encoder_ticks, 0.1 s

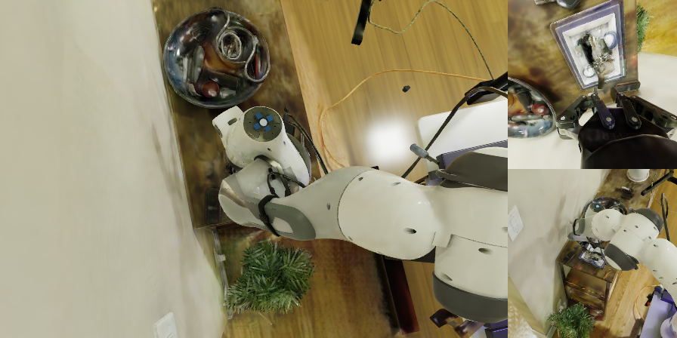R joints -4 49 -24 -104 53 153 -45, 583 -301 81, 20 1 -98, 36 93 8, 36. Camera 578 -98 1228, -4 -16 -99, -98 20 0
2003,2610,1780,862,2652,3787,1540,36

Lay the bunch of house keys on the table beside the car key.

2004,2611,1781,861,2651,3790,1539,36
